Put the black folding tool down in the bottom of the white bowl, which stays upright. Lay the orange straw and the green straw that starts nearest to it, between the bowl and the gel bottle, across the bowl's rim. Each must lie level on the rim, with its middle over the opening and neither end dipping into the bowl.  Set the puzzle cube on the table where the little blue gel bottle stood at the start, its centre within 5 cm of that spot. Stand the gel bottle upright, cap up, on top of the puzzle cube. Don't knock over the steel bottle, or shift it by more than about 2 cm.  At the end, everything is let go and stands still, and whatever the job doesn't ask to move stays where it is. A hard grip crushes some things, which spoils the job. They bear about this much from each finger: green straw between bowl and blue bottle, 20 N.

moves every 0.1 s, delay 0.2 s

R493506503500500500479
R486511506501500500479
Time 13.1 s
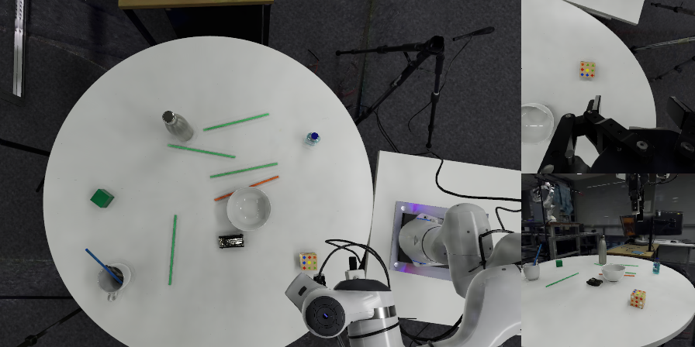C584 R538763191514598484509483402088e645676223

R471524513502500500482
R458535519503500499492
R445545526504499499500
R435550529505499498500
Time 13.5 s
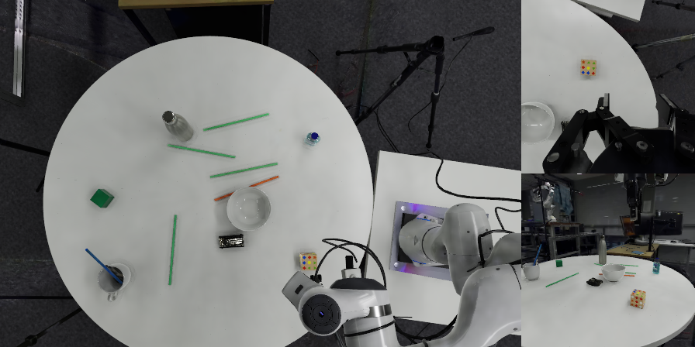C584 R534767193513598485508484402067e640676223

R429553530505499498500
R426554530505498498500
R425554529505498498500
R424553529505498498500
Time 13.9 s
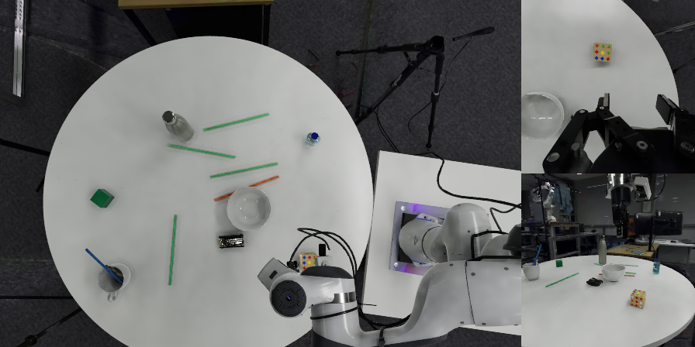C584 R520780200514598489507488401066e625677222

R424553529505498498500
R423553529504498498500
R423554530504499498500
R423554530505499499500
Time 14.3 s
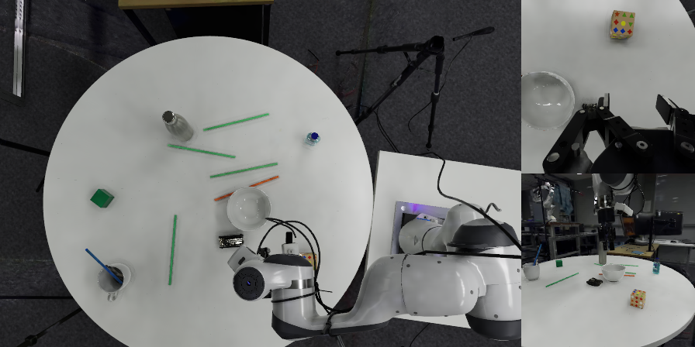C584 R499798209516599494507493401066e600686222

R427551529505498499500
R431548526504498499500
R440540522503498499500
R449532520503498499500
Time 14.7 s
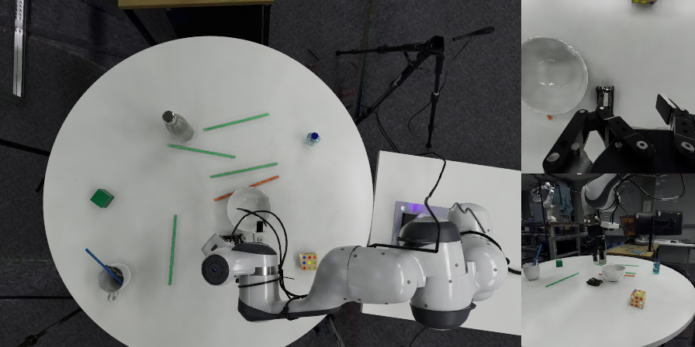C584 R483811216517599498507497400066e583697222

R462521516503498498500
R472513512502498498500
R482505508
R489500506
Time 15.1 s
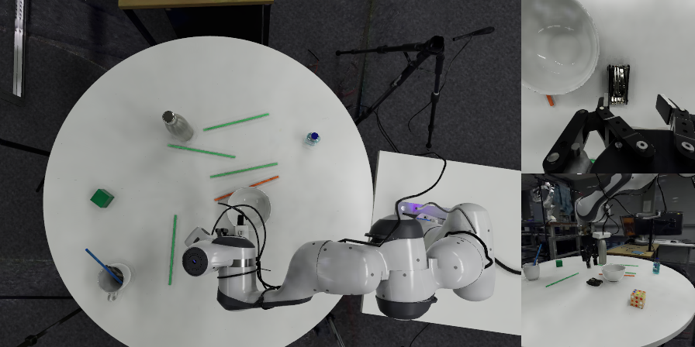C584 R470823221516599500507499400066e571709223

R494497506
R496496506
R497497506
R498498506
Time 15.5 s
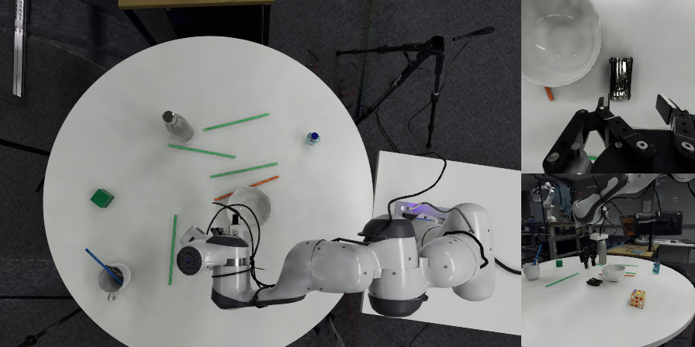C584 R468823221516599500507499400066e568712223

R498499505
R498500503
hold
hold
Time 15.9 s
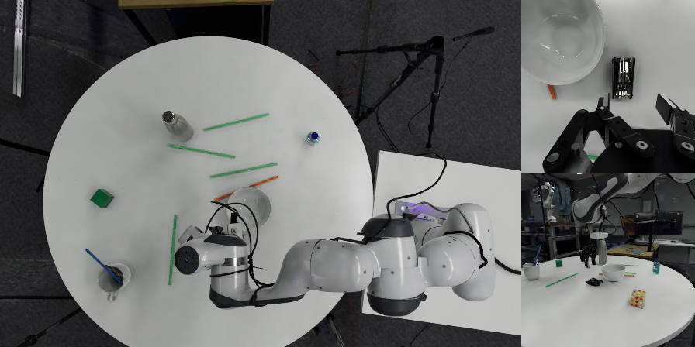C584 R467822222518598501509500400066e568713223

hold
hold
hold
hold
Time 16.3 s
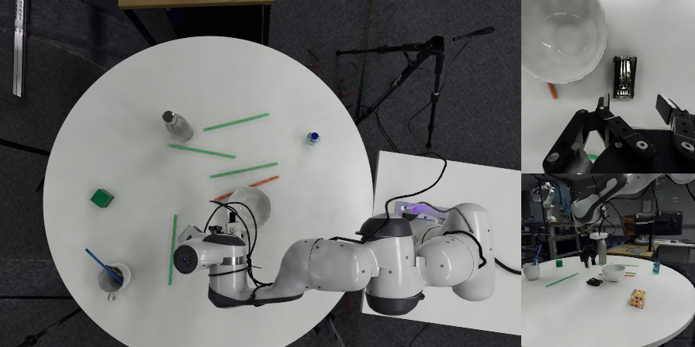C584 R467823223518598501509500400066e568714223

R503510499502500506500
R506520499503500511500
R509533499505500515500
R515540498505501517500
R517539499504502513500
R517536501503503508500
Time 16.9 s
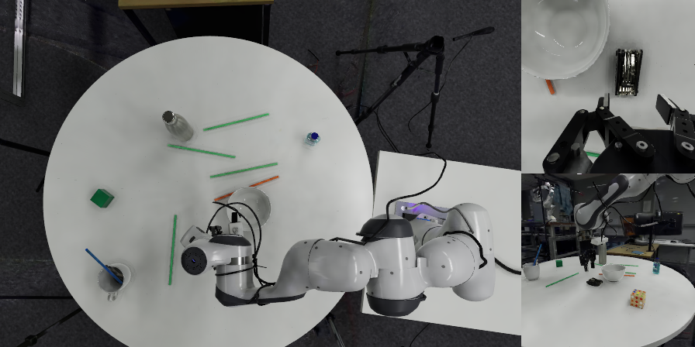C584 R465830223509600504511503401066e568713223

R514529503502503504500
R508525504502503503500
R503522503501503503500
R501520502501503503500
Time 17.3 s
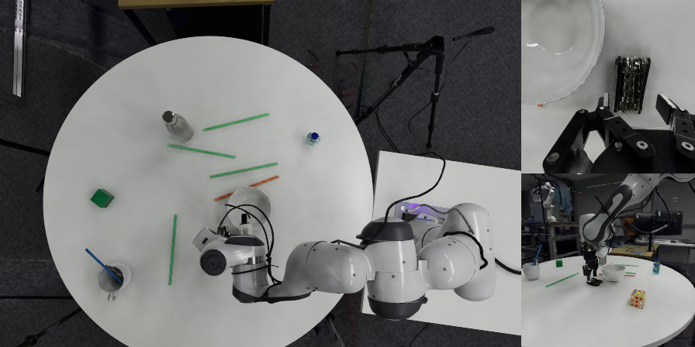C584 R469841223502600506512506401066e568713222

R501513501501503503500
R500507501501503503500
R499502501501504503500
R499500501501504503500
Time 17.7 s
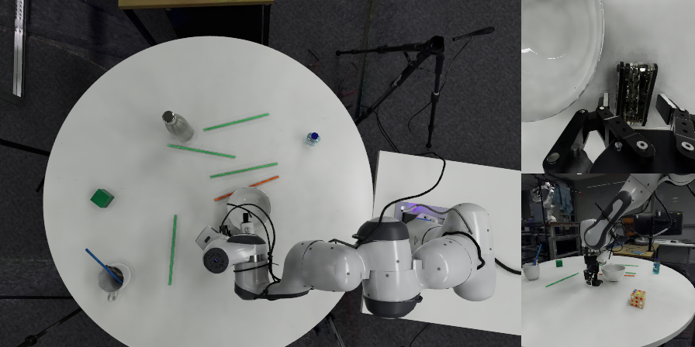C584 R469847223502600506512506401066e567716222

R499500501501503503500
R499500500501503503500
R501500500501503502500
R503500500
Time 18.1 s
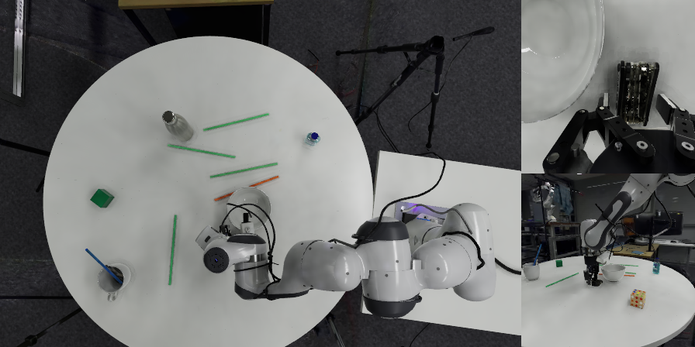C584 R469847223501600506511506401066e566716222

R503500500
R503499500
R502498500500500500460
R502497501500500500460
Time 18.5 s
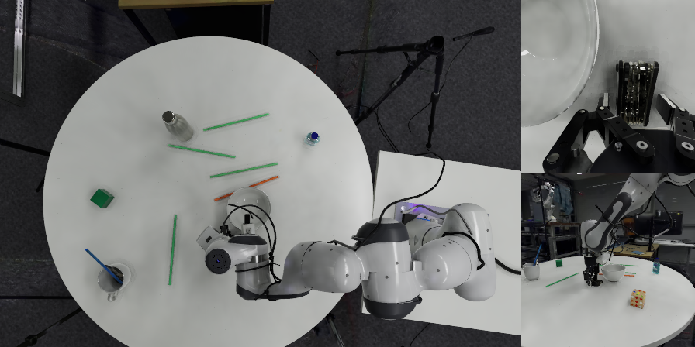C584 R469848223500600507508507401066e567716221

R502496500500500500460
R501497500500500500460
R502498500500500500460
R500498500500500500460
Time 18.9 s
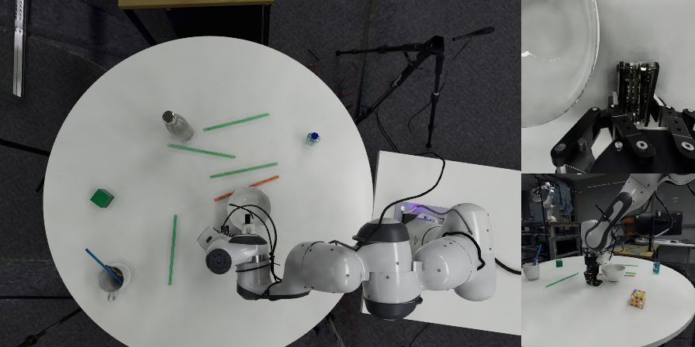C584 R469848223500600507508507401043e567715221

R500487500500500500460
R499476500
R499455500
R501438500
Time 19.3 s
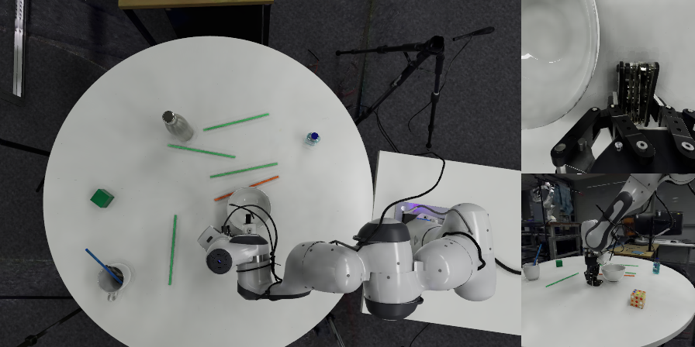C584 R469847223500600507508507401043e567714221

R505432502
R509432505
R519447519499497498490
R527461533498494497490
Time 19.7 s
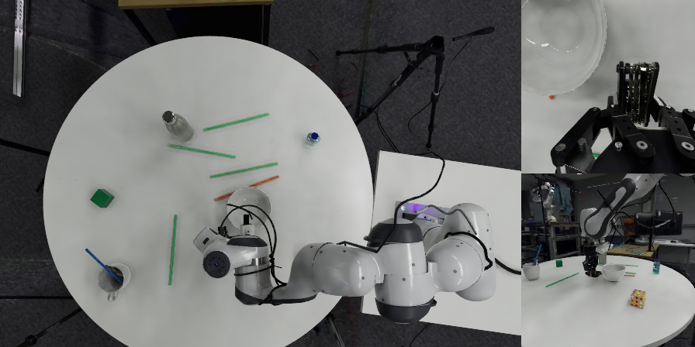C584 R468831224498600507507507401044e572708221

R536479550496490497490
R542491562494487496490
R540498560493487497490
R535500550492488499490
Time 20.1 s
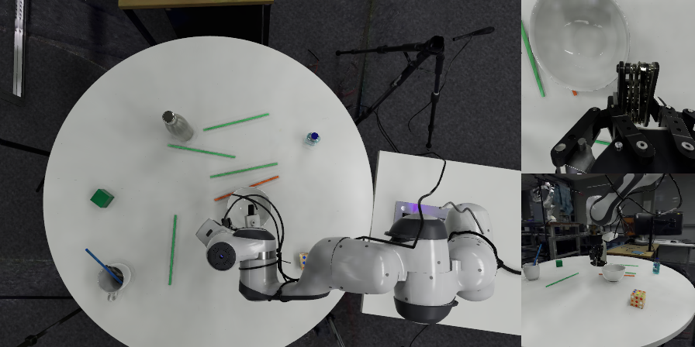C584 R474820233499600508511508401044e580699224

R524500532493490500490
R516499517494491501490
R507498503495493501490
R500497496495495502490
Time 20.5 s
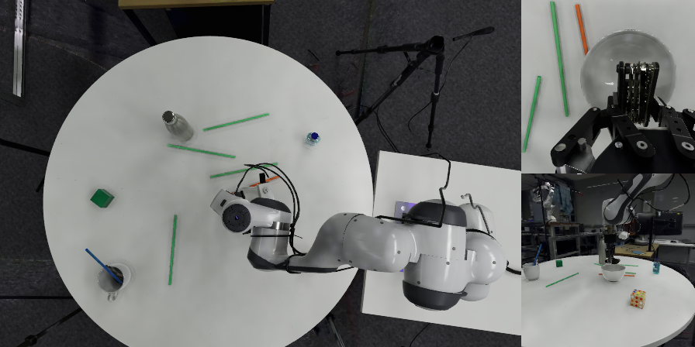C584 R485821252502600504520504402044e584695231

R497497493495496502490
R495496493496497502490
R495496495496497502490
R495496496496498502490
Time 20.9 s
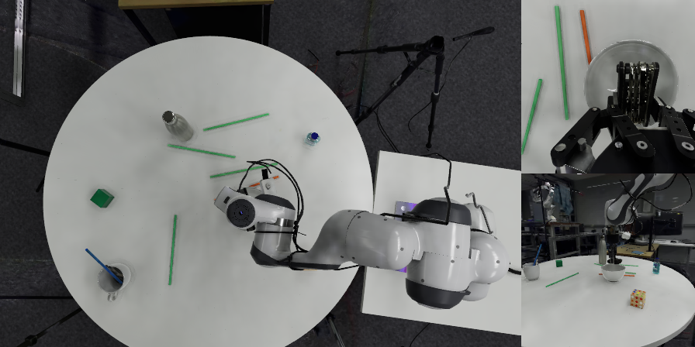C584 R487821253502600503522503403044e586694232

R496497498497498501490
R497498499
R498499500
R498500499
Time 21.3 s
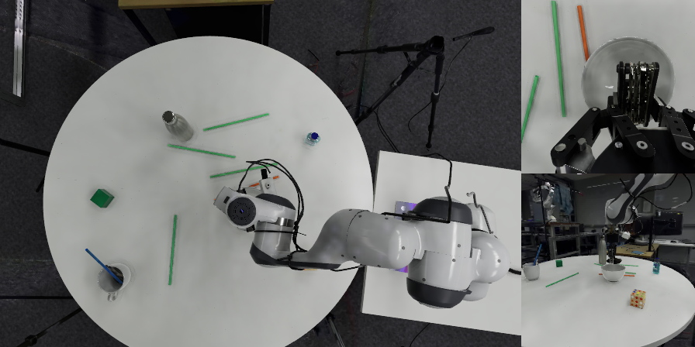C584 R486820252500600501524501403044e586694232

R498500499
hold
hold
hold
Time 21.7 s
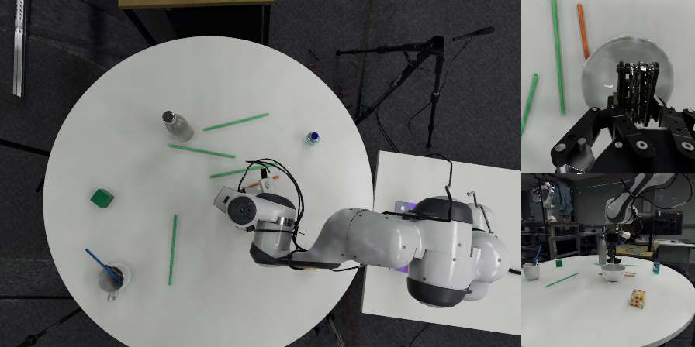C584 R486820251500600500525500403044e586694233

hold
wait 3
R500515501
R499528501
R499544501
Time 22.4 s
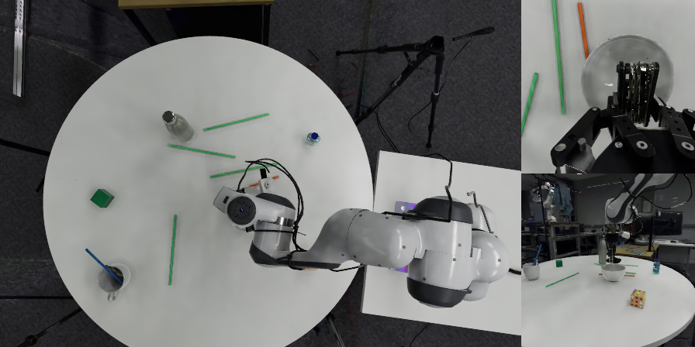C584 R486820251500600500525500403044e586694233

R497554502
R496555502
R495553501
R495541501
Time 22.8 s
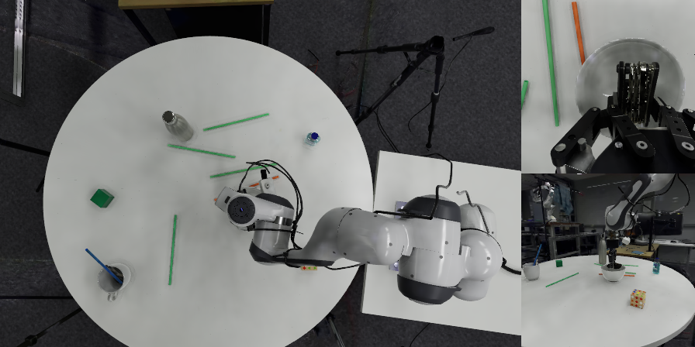C584 R487830251502600500525500403044e582698233

R494531500
R494518500
R494509500
R494503500
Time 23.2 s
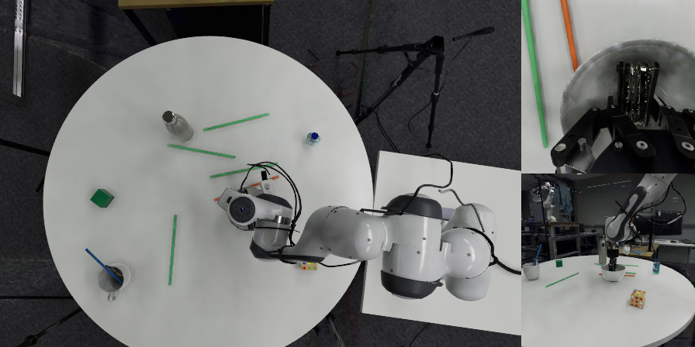C584 R487843252503600500524500403044e576704234

R495501499
R496501499
R498502499
hold
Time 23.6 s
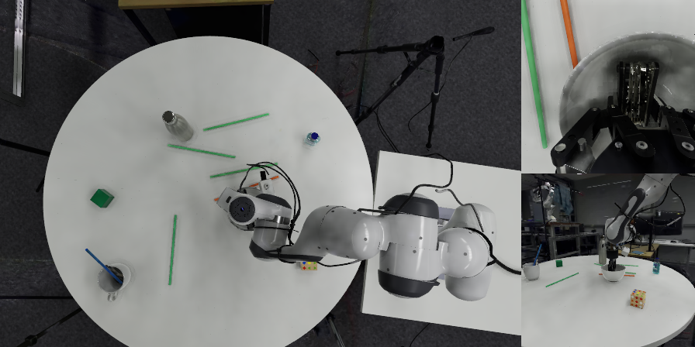C584 R486844252501600500524500403044e575705235

hold
hold
hold
hold
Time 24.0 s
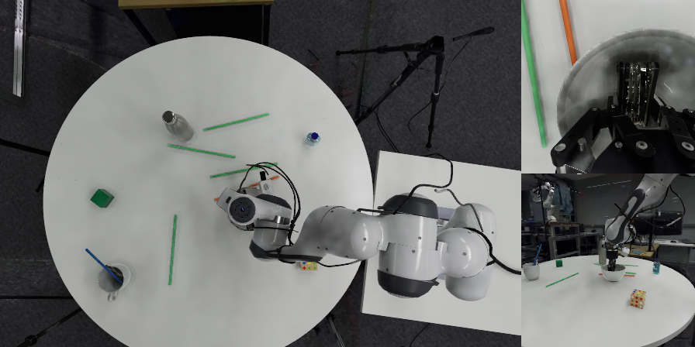C584 R486844252501600500524500403044e575705235

hold
R501499500500500500514
R501499500500500500509
R501499500500500500509
hold
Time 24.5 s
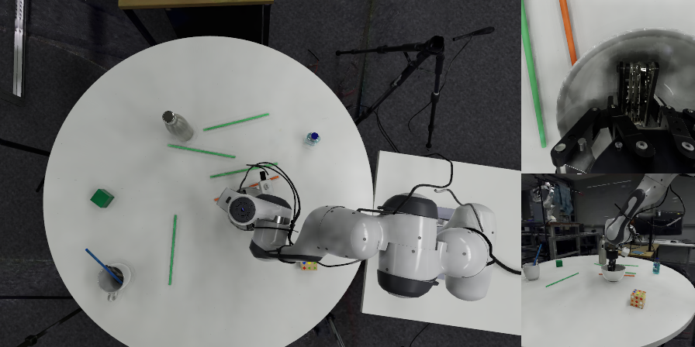C584 R485844252500600500524500403051e575705235

R502487500
R502475500
R505457503
R511444506
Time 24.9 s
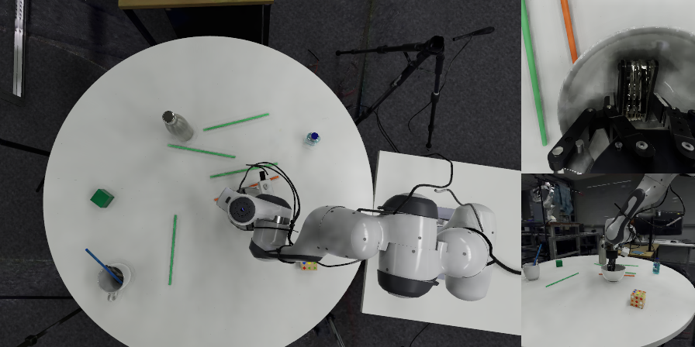C584 R485843252500600500524500403052e575704235

R522441517500499498500
R532443527500498498500
R545457542500495497500
R555470553499493497500
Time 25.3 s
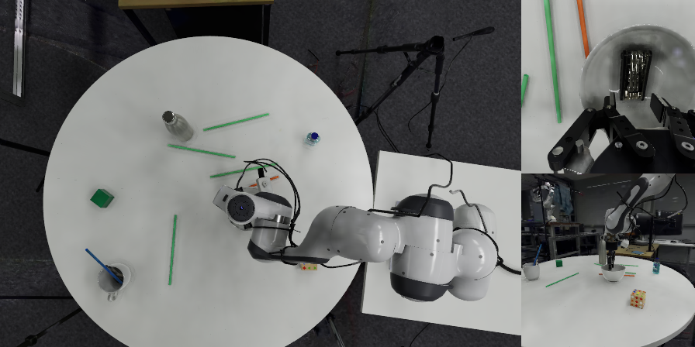C584 R484829254498600501525501403052e581699234

R557491554499492497500
R556507551499492497500
R545527537499495498500
R533541526500497499500
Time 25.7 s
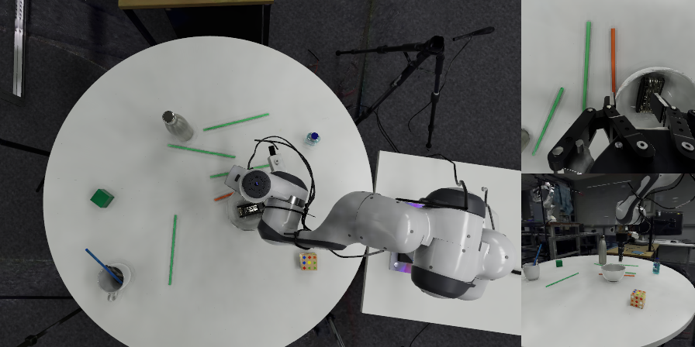C584 R495821270499600501532501405052e590692238

R521551513
R512558505
R506552501
R503543501
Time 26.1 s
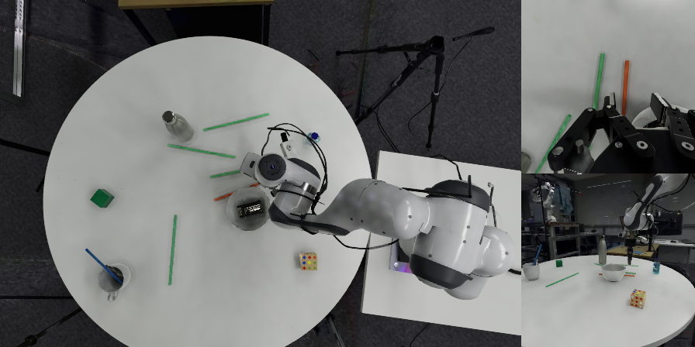C584 R505830278500600500535500406052e590693242

R501527500
R499513500
R497505500
R497502500
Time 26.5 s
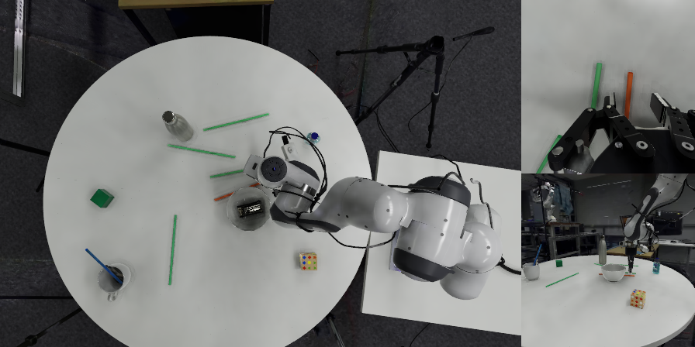C584 R506842279500600500535500406052e584698244

R498502500
R499503500
R499503500
R499503500
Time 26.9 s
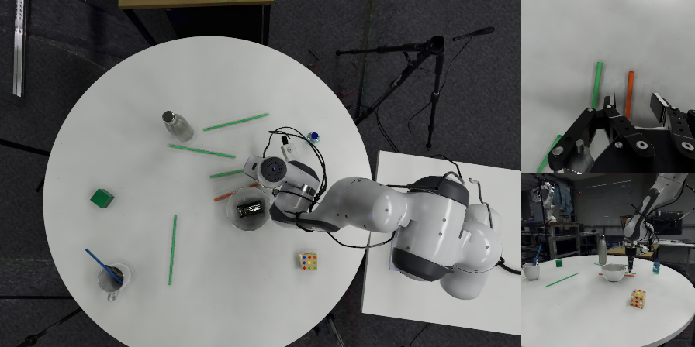C584 R506842279500600500535500406052e584698244

R499502501
hold
hold
hold
hold
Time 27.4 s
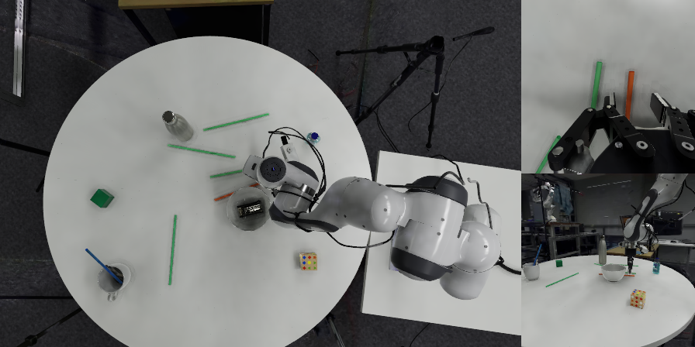C584 R506843279500600500535500406052e583699244

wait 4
R501503499500500500469
R501506499500500500469
R501508499500500500472
R501510499500500500483
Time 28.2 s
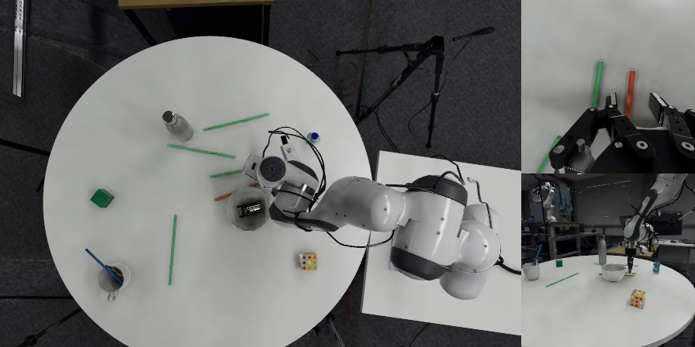C584 R505843279500600500535500406038e583699244

R501511499500500500493
R500509500
R500508500
R499507501
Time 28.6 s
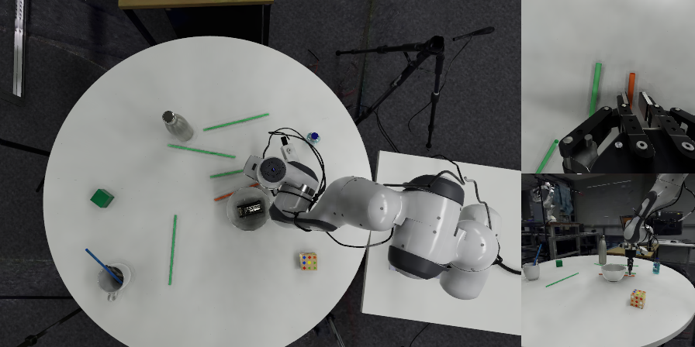C584 R506846278500600500535500406021e582700245

R499506501
R499506500
R499506500
R499505500
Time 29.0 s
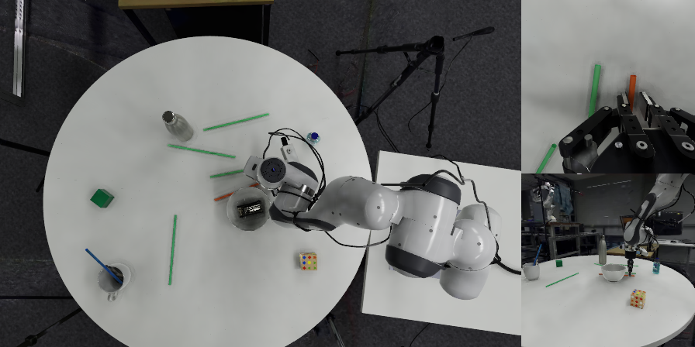C584 R506848278500600500535500406021e581701245

R499505500
R500505500
R500505500
R500505500
R500505500
R500505500
R500505500
R500505500
R500503500500500500480
R500500500500500500480
R500501500500500499483
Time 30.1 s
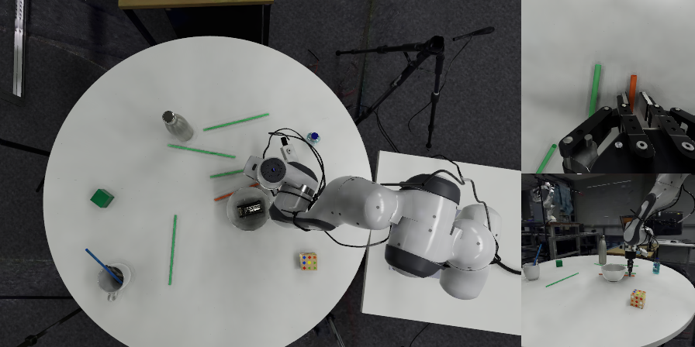C584 R506848278500600500535500406019e581701245

R501500499500500499493
R499494506500500499493
R496487513500500499493
R495474518
R495461520
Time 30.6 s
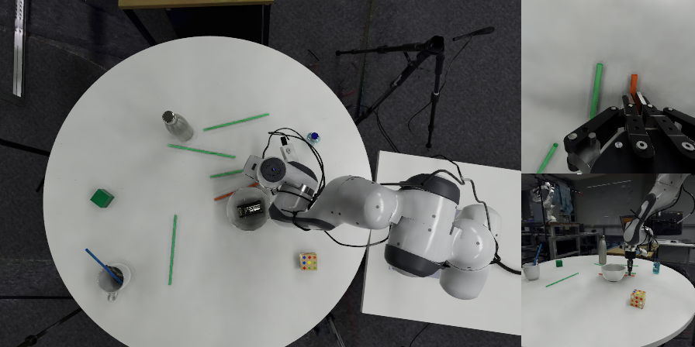C584 R505848279499600501535501406007e581701245

R499448514
R503437507
R508436494
R512439485
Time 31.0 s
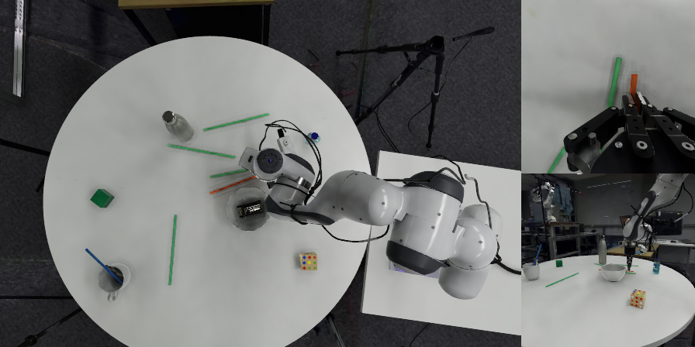C584 R502841285498600500535501406007e583700246

R518451467500503497494
R523462452500507497494
R528476438500512497494
R530485432501514497494
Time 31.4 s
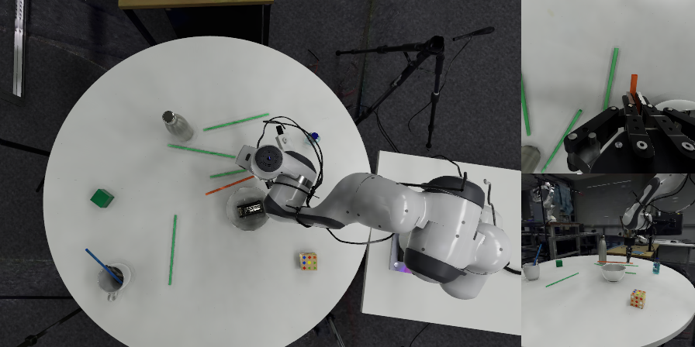C584 R500827282498600500535500406007e589693243

R530492436501514497494
R528495443502513499494
R525498456502511499494
R523499465503510500494
